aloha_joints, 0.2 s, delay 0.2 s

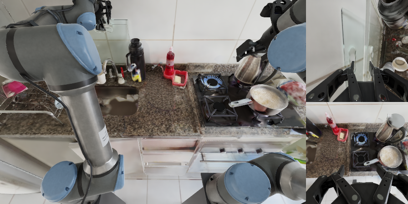R joints -72 -54 -111 -78 82 15, 374 -364 432, 47 0 -88, 0 -100 0, 88. L joints -78 -114 -73 -45 82 98, 818 310 377, 63 0 -78, -78 0 -63, 40. Camera -112 -4 750, 65 1 -76, 1 -100 -1
[-1.361, -1.984, -1.277, -0.782, 1.435, 1.717, 0.46, -1.258, -0.950, -1.941, -1.355, 1.423, 0.268, 1.00]

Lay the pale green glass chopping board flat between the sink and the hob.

[-1.381, -2.115, -0.918, -1.300, 1.497, 1.730, 0.28, -1.258, -0.950, -1.941, -1.355, 1.423, 0.268, 1.00]
